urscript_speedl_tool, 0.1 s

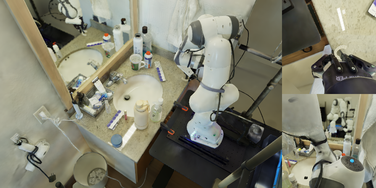R 368 1172 1001, -1 100 -2, -57 1 82, 27. Camera 1193, 0 81 59, 100 0 0

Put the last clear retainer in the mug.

speedl(in_tool([0.002, 0.000, 0.009, 0.00, 0.00, 0.00]), a=5)
rq_move(176)
